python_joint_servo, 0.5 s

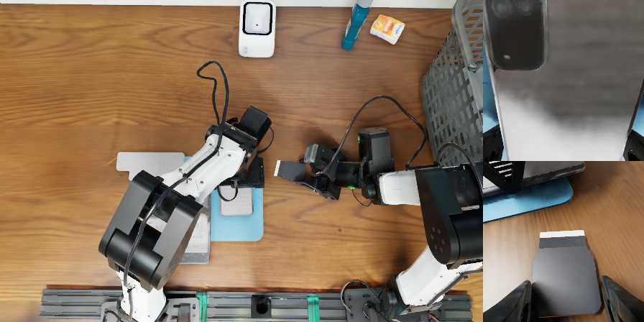R joints 5 107 31 17 -50 -50, 298 -92 14, 27 79 -55, 95 -32 -1, 46. L joints -33 112 69 -47 1 -33, 283 63 22, 0 -1 -100, -1 -100 1, 75. Camera 41 60 919, 31 -1 -95, -5 -100 0
right.servo_j([0.095, 1.871, 0.549, 0.305, -0.872, -0.864])
right.gripper.move(0.046)
left.servo_j([-0.581, 1.947, 1.203, -0.821, 0.012, -0.584])
left.gripper.move(0.075)

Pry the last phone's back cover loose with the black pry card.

right.servo_j([0.178, 1.709, 0.482, 0.278, -0.740, -0.761])
right.gripper.move(0.033)
left.servo_j([-0.505, 1.904, 1.311, -0.847, 0.002, 0.025])
left.gripper.move(0.062)
